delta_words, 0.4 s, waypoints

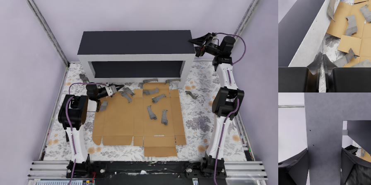R 269 672 727, -81 -1 59, -1 100 0, 50. L -124 864 580, 92 2 39, 34 49 -81, 2. Camera 977, -2 85 52, 100 2 0

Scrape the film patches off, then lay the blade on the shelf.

R down 4 tipnear 1 tipright 1 close 42 L right 26 down 13 away 18 tipnear 15 tipright 7 close 2
